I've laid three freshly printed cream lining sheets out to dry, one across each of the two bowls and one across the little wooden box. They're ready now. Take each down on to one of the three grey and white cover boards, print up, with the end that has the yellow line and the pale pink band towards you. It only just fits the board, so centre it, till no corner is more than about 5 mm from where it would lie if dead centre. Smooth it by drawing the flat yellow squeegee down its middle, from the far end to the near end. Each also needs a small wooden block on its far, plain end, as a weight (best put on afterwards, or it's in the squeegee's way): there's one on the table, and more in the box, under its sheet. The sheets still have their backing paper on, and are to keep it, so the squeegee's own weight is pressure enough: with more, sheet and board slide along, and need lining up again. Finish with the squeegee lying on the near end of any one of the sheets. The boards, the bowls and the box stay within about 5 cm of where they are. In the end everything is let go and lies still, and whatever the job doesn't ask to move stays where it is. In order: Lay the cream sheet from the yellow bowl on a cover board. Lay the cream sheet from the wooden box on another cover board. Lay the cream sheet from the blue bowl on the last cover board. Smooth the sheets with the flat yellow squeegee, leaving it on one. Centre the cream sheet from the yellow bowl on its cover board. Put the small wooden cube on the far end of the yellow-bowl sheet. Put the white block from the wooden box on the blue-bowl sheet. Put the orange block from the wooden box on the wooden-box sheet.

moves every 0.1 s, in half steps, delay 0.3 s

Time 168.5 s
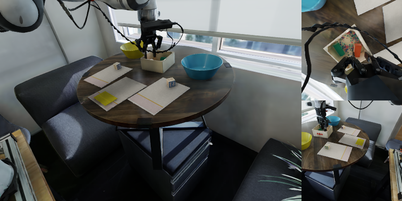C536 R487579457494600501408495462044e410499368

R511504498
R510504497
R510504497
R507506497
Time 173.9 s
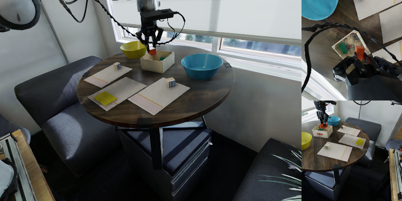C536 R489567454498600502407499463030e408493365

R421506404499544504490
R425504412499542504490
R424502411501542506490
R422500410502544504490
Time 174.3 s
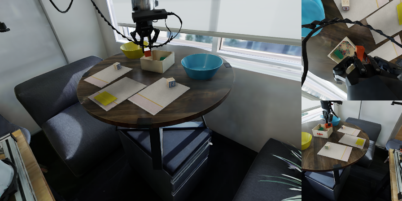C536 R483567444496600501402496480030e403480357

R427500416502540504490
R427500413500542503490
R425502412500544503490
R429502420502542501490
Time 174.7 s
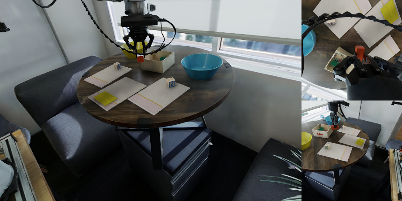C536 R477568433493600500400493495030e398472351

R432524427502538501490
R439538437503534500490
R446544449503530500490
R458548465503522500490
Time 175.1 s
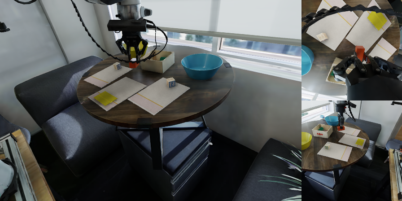C536 R470569422491600500401491513030e392465346

R468544479504516498490
R477536491504512498490
R481530496504510498490
R484526498504508498490
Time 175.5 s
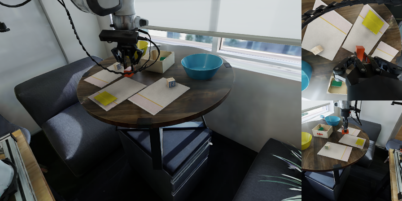C536 R465577415490600500403490523030e389462343

R487520501506508499490
R488522503506508499490
R489524505504508498490
R490526503504508498490
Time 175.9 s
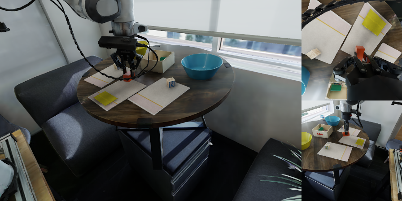C536 R464581414490600500403491524030e389462343

R490526503504508498490
R490520503503508500490
R490514503503506500490
R492510504504506498490
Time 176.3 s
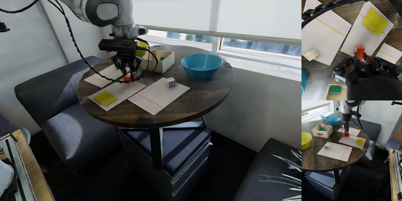C536 R463583414491600501403491524030e389463343

R492506504504506498490
R492506504504506498490
R492506504504506498490
R490504503503506500490
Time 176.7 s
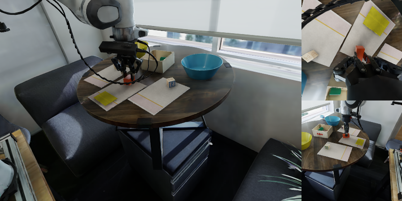C536 R463584414490600500403491524030e390463343

R490502503
R492498501
R493496503
R494496501
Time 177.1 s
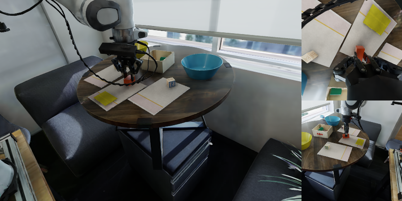C536 R463586414491600502404491526029e390463343

R496496499
R497496498
R500496497
R500496497
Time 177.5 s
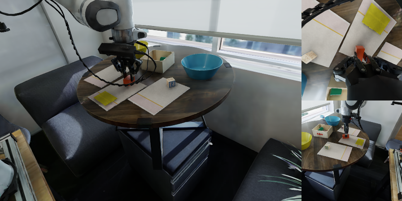C536 R463586415491600502404491527029e390463343

hold
hold
hold
hold
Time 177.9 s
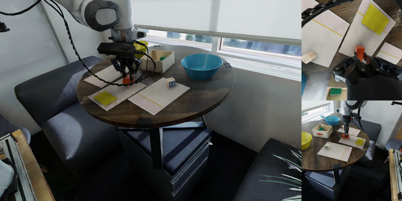C536 R462585415491600502404491527029e389463343

hold
R500500500500500500530
R500500500500500500530
R500500500500500500530
R500500500500500500523
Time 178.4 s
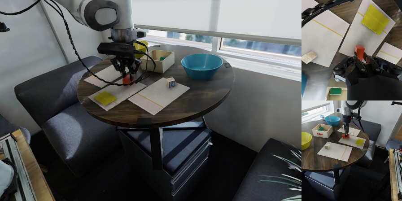C536 R462585414491600502404491527029e389463343

R500500500500500500515
R500500500500500500506
hold
hold
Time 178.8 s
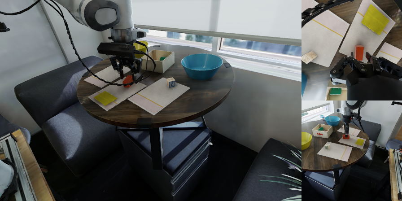C536 R462585414491600502404491527057e389463343

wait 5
R500470500
R500438500
R491408489501512498500
R479390478501524496500
R467396467503536492500
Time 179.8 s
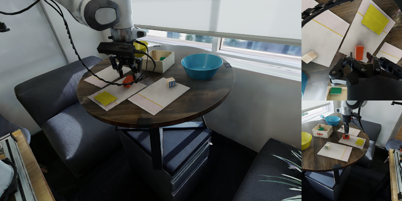C536 R463583415492600503404491527060e387461342

R455412456503542492500
R447430447501544491500
R448440446503546490500
R453446449504546488500
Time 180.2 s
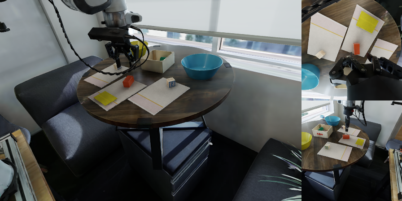C536 R461568413497600506409494541060e379457336

R458448453505544486500
R466456461504536488500
R473466469501528488500
R485480480500516490500
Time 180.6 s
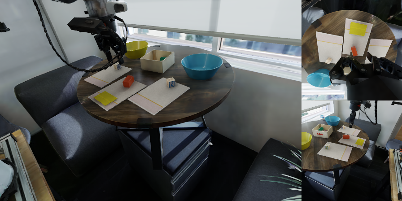C536 R455560407501600508419496559060e369453328

R494492488499508492500
R502498494499504494500
R507502497
R508502499
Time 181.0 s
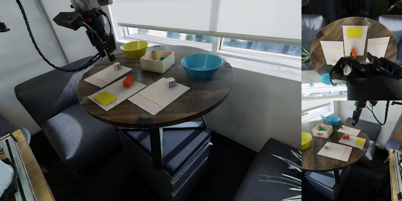C536 R450554402506599510428498570060e360451322

R510500500
R508500499
R507500500
hold
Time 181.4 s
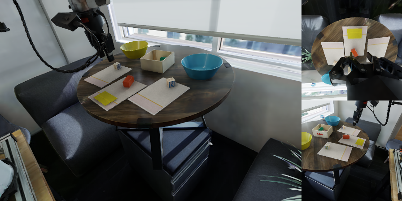C536 R450554402507599510429498570060e359451321

hold
hold
hold
hold
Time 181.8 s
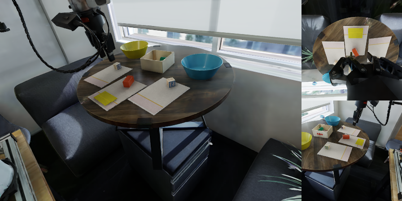C536 R450554402508599509429500570060e359451321

hold
hold
hold
hold
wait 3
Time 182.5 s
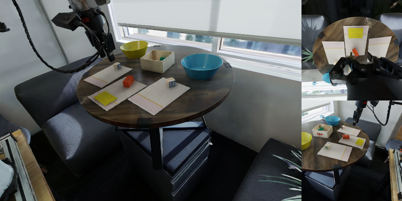C536 R450554402508599509429500570060e359451321

hold
hold
hold
hold
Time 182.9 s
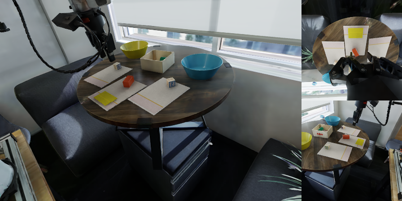C536 R450554402508599509429500570060e359451321

done
